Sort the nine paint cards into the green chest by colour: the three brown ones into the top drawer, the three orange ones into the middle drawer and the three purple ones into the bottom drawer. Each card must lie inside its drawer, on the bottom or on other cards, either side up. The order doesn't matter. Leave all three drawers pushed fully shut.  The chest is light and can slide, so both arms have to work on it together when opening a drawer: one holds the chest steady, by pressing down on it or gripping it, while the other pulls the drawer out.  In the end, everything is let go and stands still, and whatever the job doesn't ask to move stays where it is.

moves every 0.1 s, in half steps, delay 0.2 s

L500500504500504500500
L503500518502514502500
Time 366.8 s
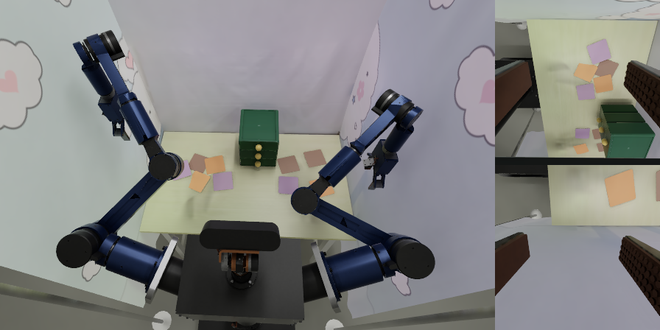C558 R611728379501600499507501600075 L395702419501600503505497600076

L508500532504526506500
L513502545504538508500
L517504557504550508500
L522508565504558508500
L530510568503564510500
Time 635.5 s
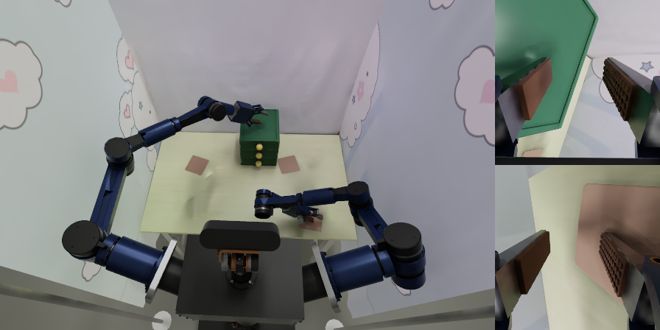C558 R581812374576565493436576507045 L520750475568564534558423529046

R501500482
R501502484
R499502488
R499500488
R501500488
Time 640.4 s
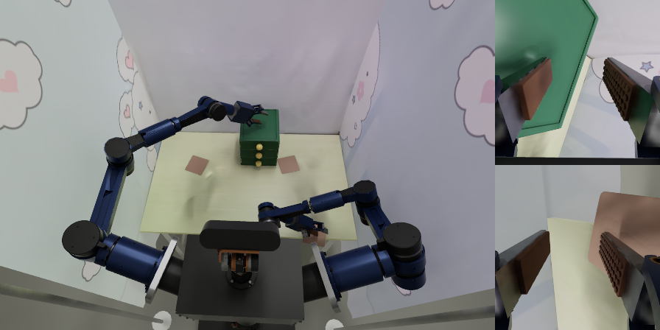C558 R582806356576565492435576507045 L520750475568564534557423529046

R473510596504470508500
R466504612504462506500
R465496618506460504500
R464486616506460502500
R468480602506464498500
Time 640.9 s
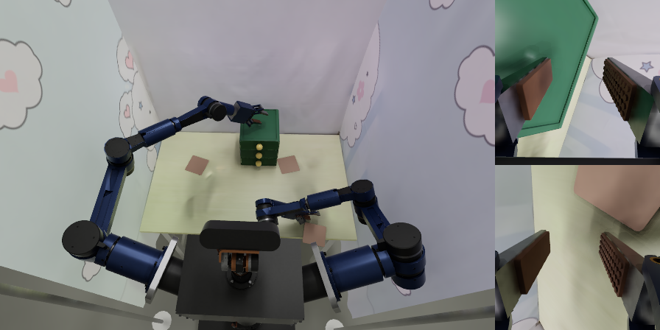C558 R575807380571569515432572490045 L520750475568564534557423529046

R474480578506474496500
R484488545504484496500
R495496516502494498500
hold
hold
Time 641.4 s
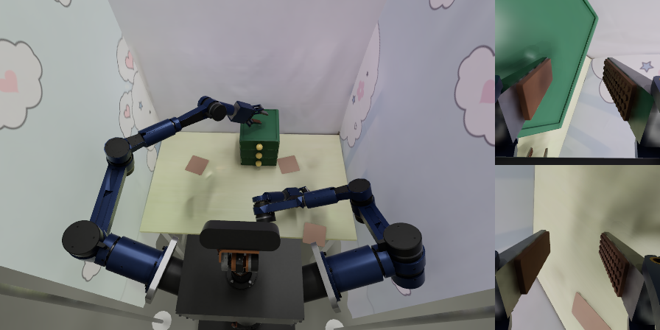C558 R568803401566566535438574476045 L520750475568564534557423529046

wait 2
R497504512498498502500
R484514543496490504500
R475522584498482504500
R468526616498476502500
R466520640498468500500
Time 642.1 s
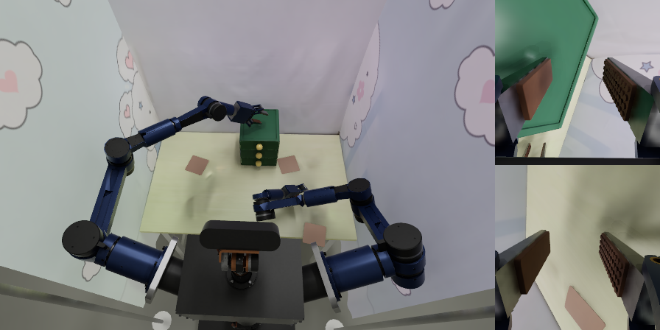C558 R566806408562569538438572470045 L520750475568564534557423529046

R468506652500464498500
R480492647504466492500
R485484631503468490500
R492482601504474492500
R497486558504486494500
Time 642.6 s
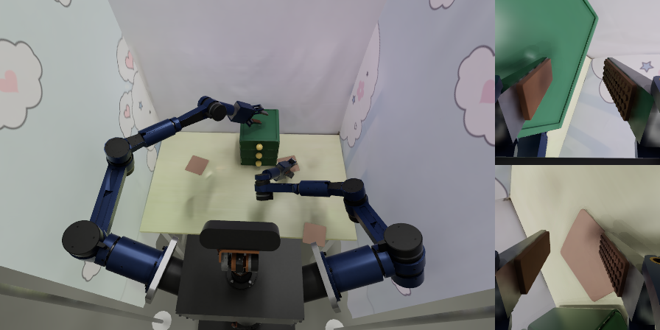C558 R558809446549567555453574452045 L520750475568564534557423529046

R501494520
hold
hold
hold
hold
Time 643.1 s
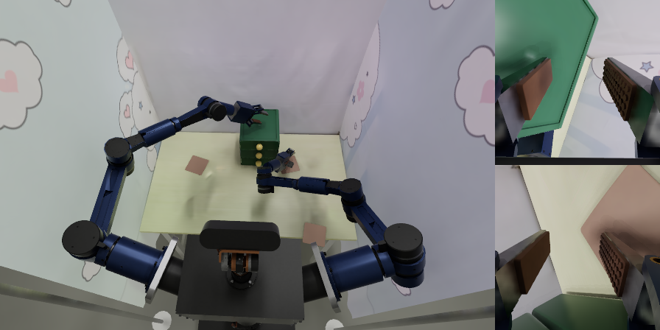C558 R557806457546565561460576449045 L520750475568564534557423529046

R498512500
R500526500
R500520498
R500514498
R500516500
R500516500
R500512498
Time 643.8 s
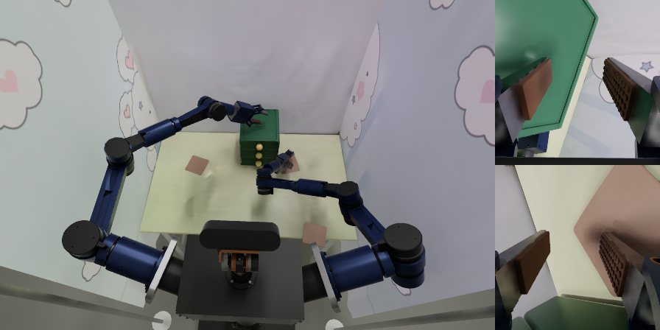C558 R557810458546564561460577449045 L520750475568564534557423529046

R500508498
R500506500
R503504488
R507502478500504500500
R503502486
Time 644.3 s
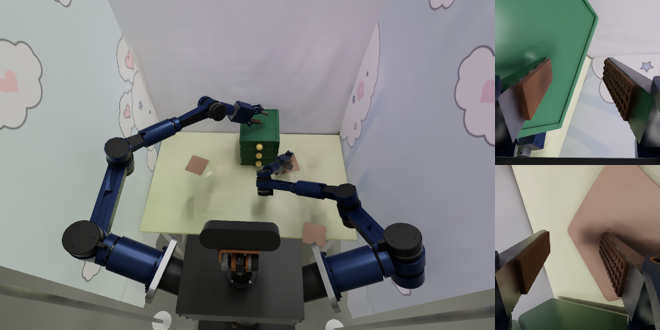C558 R557812458546564562461577449045 L520750475568564534557423529046

R503500484500502500500
R507500476500504500500
R505502486
R505502486498504500500
R507500476500506500500
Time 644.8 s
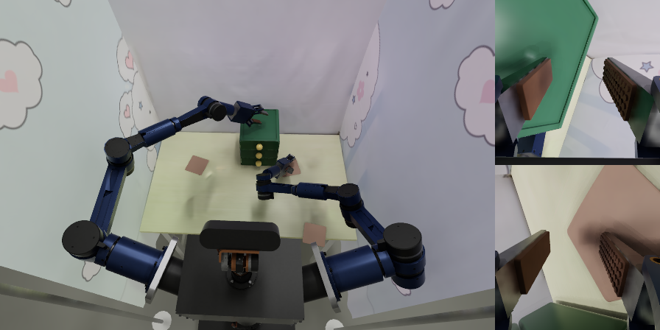C558 R558812453548564560460577451045 L520750475568564534557423529046

R507500474500506502500
R509502473498506502500
R505502486
R503502484500504500500
R507500476500506500500
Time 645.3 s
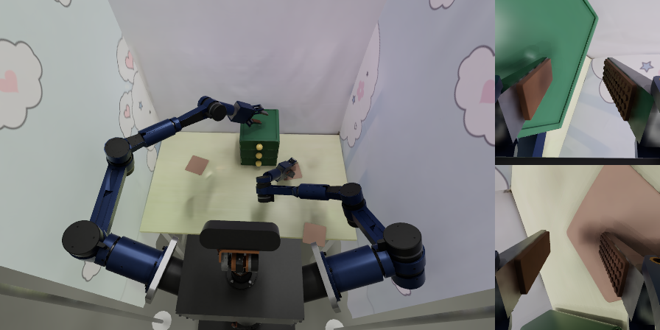C558 R560812447550565557457576452045 L520750475568564534557423529046

R507500474500506500500
R509502473500508500500
R505502484
R503502484500504500500
R507500476500506500500
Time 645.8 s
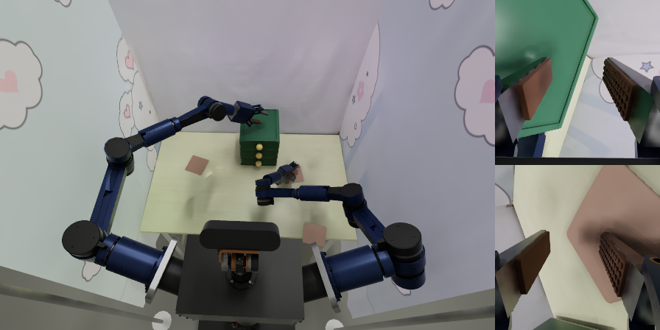C558 R562812441554564554454577455045 L520750475568564534557423529046

R506502472500506500500
R507502474500506500500
R503500484
R505500484500504500500
R507502476500506500500
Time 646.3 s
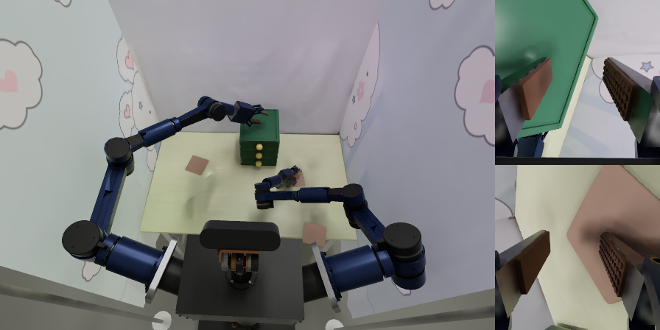C558 R563812435557564552452577457045 L520750475568564534557423529046

R507502474500506500500
R507500474500506500500
R505500484
R505502484500504500500
R507502476500508500500
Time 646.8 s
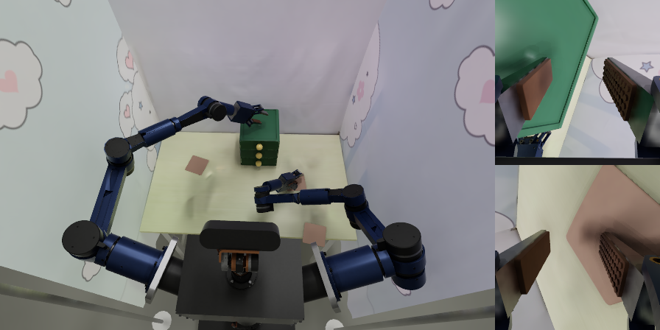C558 R565812429559564549450577460045 L520750475568564534557423529046

R507502474498508502500
R507500474500506502500
R505500486
R505500486500504500500
R507500476500506500500
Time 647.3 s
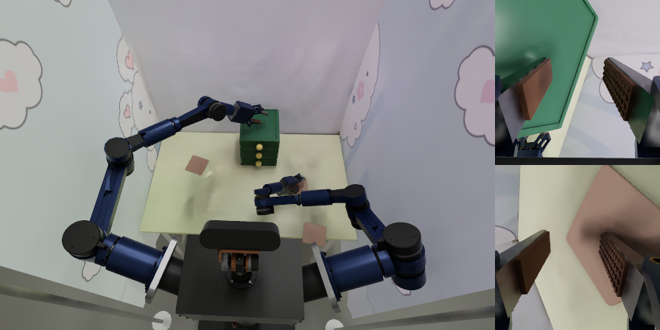C558 R567812423561564546448577463045 L520750475568564534557423529046

R506502472500506500500
R507502474500506500500
R503500486
R503500484498504500500
R507500476498506500500
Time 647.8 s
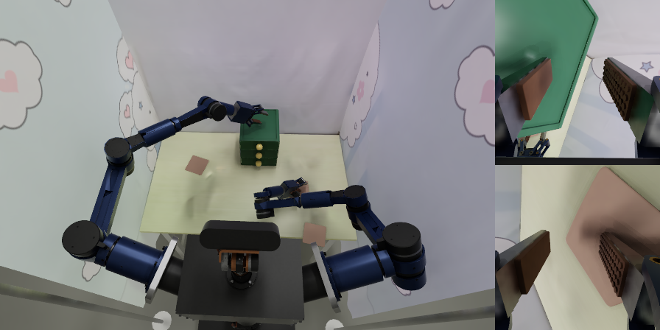C558 R568812417564564543446577466045 L520750475568564534557423529046

R509502473500506500500
R509502473500508500500
R503500484
R503500484500504500500
R507500476500506500500
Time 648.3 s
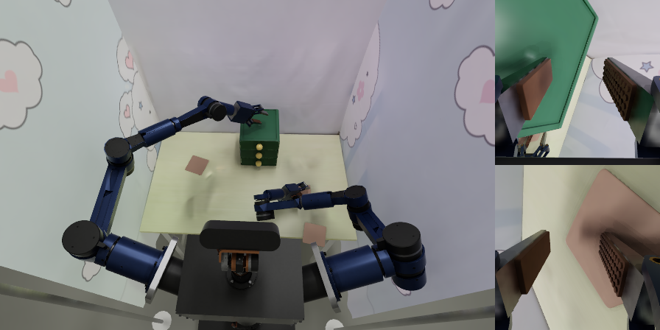C558 R570812411566564539444577468045 L520750475568564534557423529046

R507500474500506500500
R507500474500506500500
R505502484
R505502484500504500500
R507500476500506500500
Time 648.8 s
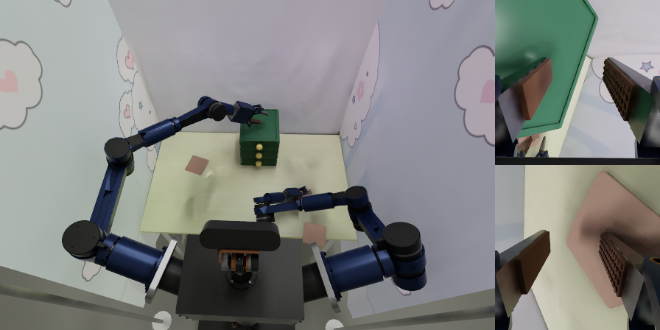C558 R571812405568564535443577471045 L520750475568564534557423529046

R507500474500506500500
R507500474500506500500
R503502484
R503500486500504500500
R507500480
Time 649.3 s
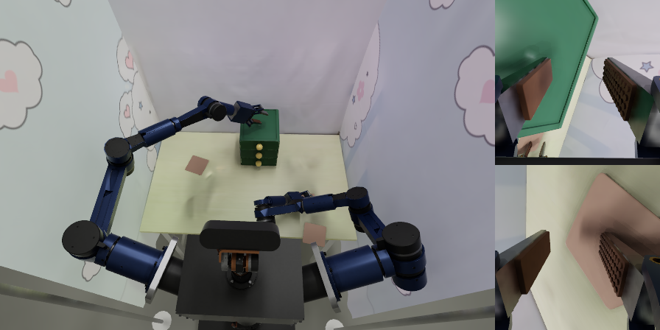C558 R573812399570564532441577474045 L520750475568564534557423529046

R505502478500504500500
R505500480
R505500484500502500500
R503502486
R502500494
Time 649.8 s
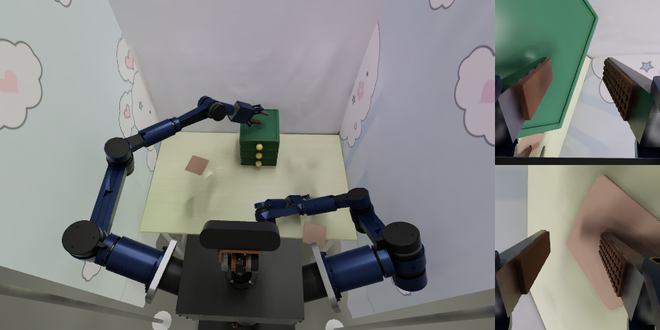C558 R574812394571564530441577476045 L520750475568564534557423529046

hold
R500498498
R500494500
R500484500
R500474500
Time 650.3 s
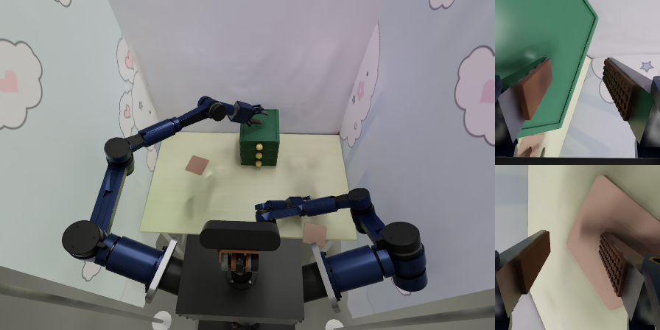C558 R575812393571564529440577476045 L520750475568564534557423529046

R500472502
R500472502
R500480502
R500492502
hold
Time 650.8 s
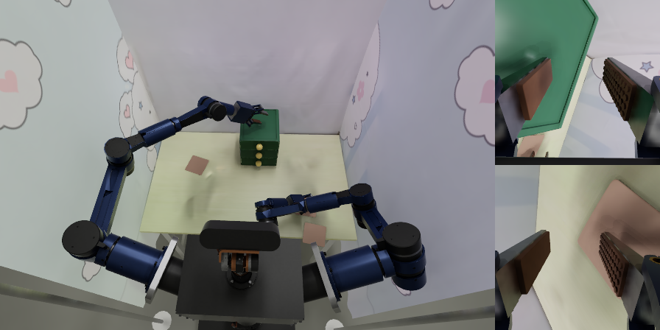C558 R575806392571564529440576476045 L520750475568564534557423529046

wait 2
R494498508504502504500
R476498533519502511500
R452492567535498522500
R429482592548496531500
R410466609554496539500
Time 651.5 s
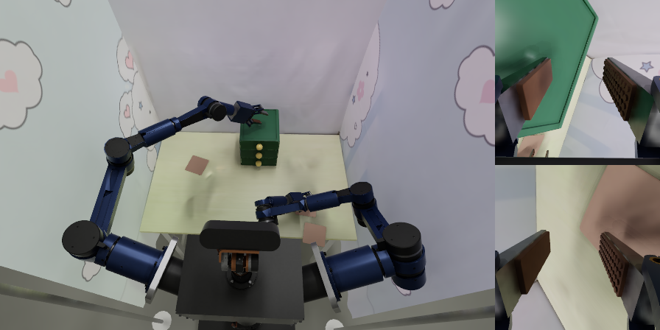C558 R571805398567566536435574485045 L520750475568564534557423529046

R392448614559492545500
R380430611561488549500
R373416599557486551500
R372404581551484549500
R381404561543482546500
